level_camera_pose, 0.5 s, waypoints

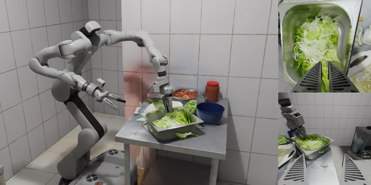R -119 644 1536, 88 35 -33, -35 -1 -94, 119. L 199 715 1602, 20 96 -21, -46 28 84, 20. Camera 828, 0 34 94, 100 0 0
R470661634588535467465499406119 L550679650520596479454528584020

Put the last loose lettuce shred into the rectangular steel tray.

L546671669515598486439520577021
